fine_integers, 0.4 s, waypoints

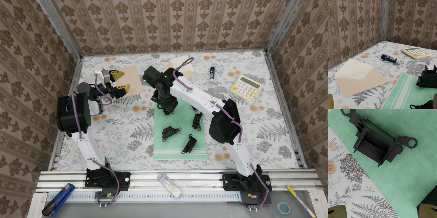R 315 55 132, 15 10 -98, -53 -83 -16, 56. L 419 241 183, 43 -90 7, -90 -43 6, 77. Camera -146 -2 943, 47 6 -88, 3 -100 -5
31513,5479,13155,-28768,8498,-1826,5552,41911,24077,18266,14819,-8699,15319,7719

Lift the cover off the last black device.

35019,5683,12869,-25264,15556,-1444,5620,41908,24073,18256,14819,-8703,15310,7773
